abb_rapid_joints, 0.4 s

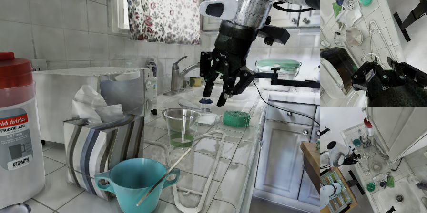R joints 12 -17 6 -153 -24 144 -18, 433 94 160, 24 -21 -95, -77 55 -32, 39. Camera 405 610 257, 29 -93 -24, -95 -31 2
MoveAbsJ [11.6,-17.1,6.1,-153.1,-24.0,144.1,-18.1], vmax, fine, tool0;
g_MoveTo 39.4;

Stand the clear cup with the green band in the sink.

MoveAbsJ [11.6,-13.5,7.1,-151.9,-26.7,148.7,-17.6], vmax, fine, tool0;
g_MoveTo 39.6;
